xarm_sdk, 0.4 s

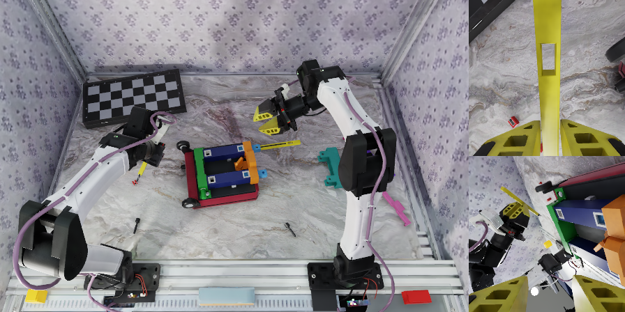R 370 -74 210, -15 87 -46, -31 -49 -82, 32. L 334 240 134, 53 5 -85, -34 -90 -26, 12. Camera -170 -2 953, 50 0 -86, 0 -100 0
right.set_servo_cartesian([369.9, -74.3, 210.0, -119.6, 20.2, -1.4])
right.set_gripper_position(289)
left.set_servo_cartesian([334.5, 240.4, 133.6, -162.8, -27.5, -28.8])
left.set_gripper_position(106)

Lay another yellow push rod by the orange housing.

right.set_servo_cartesian([364.5, -29.8, 216.9, -110.5, 29.0, 3.2])
right.set_gripper_position(297)
left.set_servo_cartesian([330.8, 141.0, 199.2, -135.4, -39.9, -69.5])
left.set_gripper_position(0)
